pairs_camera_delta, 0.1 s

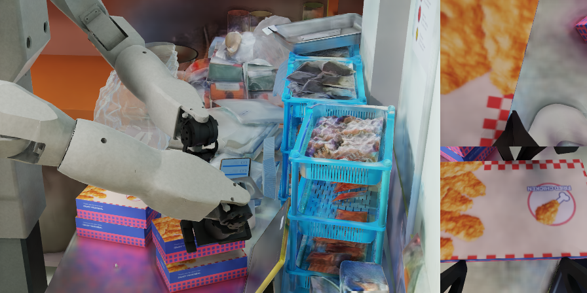R -22 194 1447, -22 41 89, 94 -14 30, 90. L -61 159 1571, -8 92 39, -55 -36 75, 0. Camera 938, 0 -90 -44

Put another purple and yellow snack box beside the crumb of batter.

R: position x=-12 y=-11 z=+17 rotation rx=+2.6 ry=+0.1 rz=+0.4 grip=+1 | L: position x=-2 y=-2 z=-23 rotation rx=-3.2 ry=+1.7 rz=-0.6
